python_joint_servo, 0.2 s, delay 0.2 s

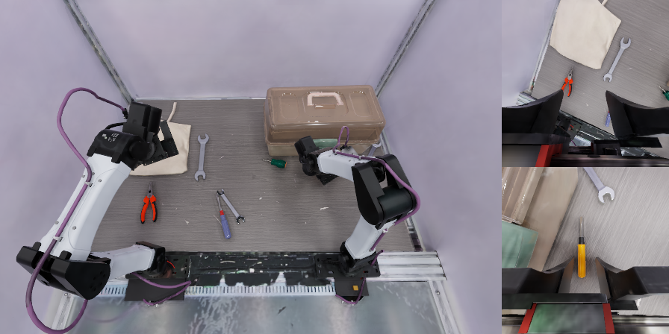R joints 20 102 55 -30 50 83, 342 -295 30, 39 -67 -64, -90 -42 -11, 48. L joints -16 72 79 -64 -28 -31, 282 294 248, 59 31 -75, 42 -91 -5, 90. Camera -112 -5 864, 49 1 -87, 0 -100 -1
right.servo_j([0.344, 1.786, 0.953, -0.530, 0.868, 1.440])
right.gripper.move(0.048)
left.servo_j([-0.274, 1.257, 1.372, -1.116, -0.485, -0.538])
left.gripper.move(0.090)

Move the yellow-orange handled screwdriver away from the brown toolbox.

right.servo_j([0.311, 1.828, 0.881, -0.370, 0.831, 1.377])
right.gripper.move(0.047)
